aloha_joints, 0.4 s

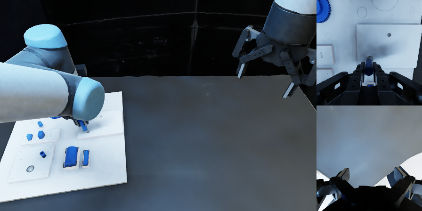R joints -205 -116 115 -90 -90 18, 337 -255 314, 0 1 -100, -67 -74 -1, 85. L joints -204 -83 127 -133 -90 -30, 453 198 81, 0 0 -100, 11 -99 0, 15. Camera 22 -30 597, 68 -2 -73, -5 -100 -1
[-3.555, -1.451, 2.210, -2.328, -1.573, -0.521, 0.17, -3.570, -2.017, 2.010, -1.563, -1.566, 0.307, 1.00]

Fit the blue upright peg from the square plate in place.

[-3.407, -1.709, 2.361, -2.222, -1.573, -0.373, 0.00, -3.570, -2.017, 2.010, -1.563, -1.566, 0.307, 1.00]
